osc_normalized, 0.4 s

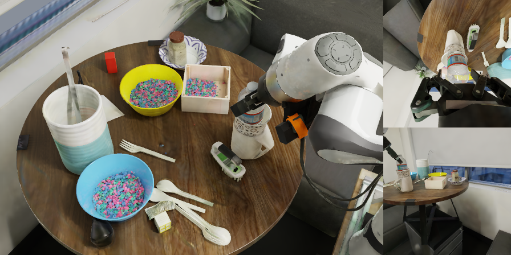R 410 -2 187, 44 -32 -84, 47 88 -8, 89. Camera 222 640 888, 30 -56 -77, -88 -48 0

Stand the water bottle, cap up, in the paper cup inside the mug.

[-0.136, 0.089, 0.388, 0.000, 0.000, 0.000, -1.00]
